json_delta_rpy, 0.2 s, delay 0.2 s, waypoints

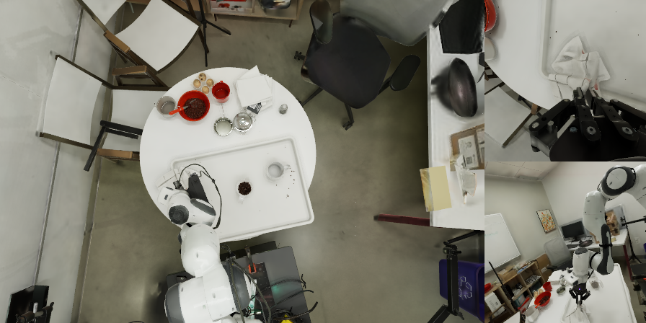R 550 110 143, 34 9 -94, -93 -13 -35, 14. Camera 419 -137 1506, 14 -4 -99, -23 -97 0

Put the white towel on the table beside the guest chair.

{"arm": {"position": {"x": 88.9, "y": 4.2, "z": 74.3}, "rotation": {"roll": -2.6, "pitch": 0.3, "yaw": 0.2}, "grip": 0.00}}
